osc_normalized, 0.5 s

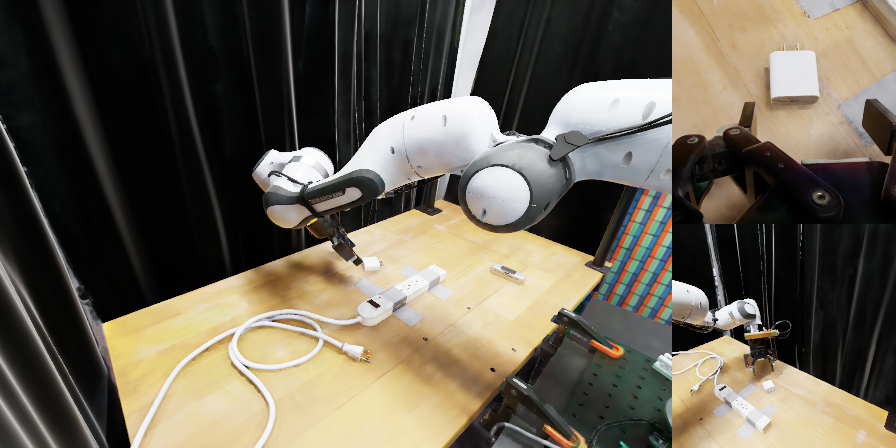R 676 8 53, -32 -58 -75, -88 48 1, 78. Camera 138 532 518, 68 -57 -45, -63 -77 3

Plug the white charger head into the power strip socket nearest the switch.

[-0.038, -0.098, -0.104, -0.032, 0.021, 0.008, -0.31]
